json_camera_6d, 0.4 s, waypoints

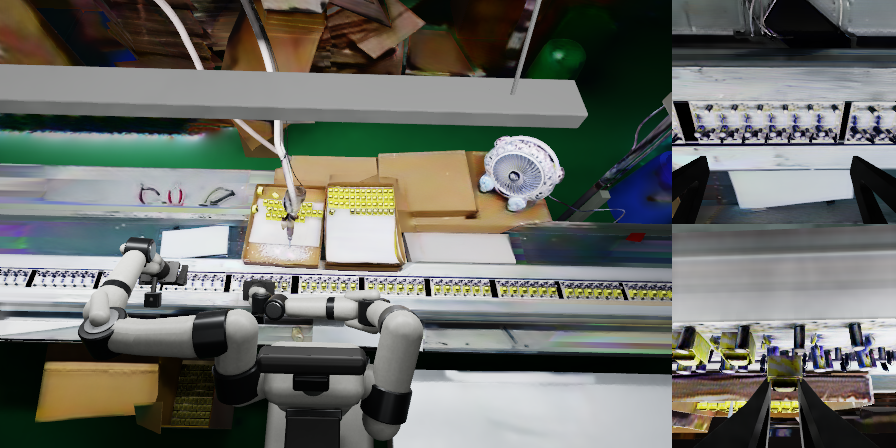R -249 208 1343, 1 -13 99, -100 -5 1, 17. L -521 182 1223, -3 48 88, -100 -3 -2, 89. Camera 1288, 2 -48 -88
{"right": {"position": [-0.249, 0.208, 1.343], "rotation": [-0.054, 0.990, 0.129, -0.998, -0.055, 0.006], "gripper": 0.017}, "left": {"position": [-0.521, 0.182, 1.223], "rotation": [-0.017, 0.878, -0.479, -0.999, -0.030, -0.019], "gripper": 0.089}}

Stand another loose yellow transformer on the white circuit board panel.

{"right": {"position": [-0.251, 0.205, 1.342], "rotation": [-0.052, 0.989, 0.136, -0.999, -0.052, 0.000], "gripper": 0.003}, "left": {"position": [-0.521, 0.182, 1.222], "rotation": [-0.017, 0.877, -0.480, -0.999, -0.029, -0.018], "gripper": 0.089}}
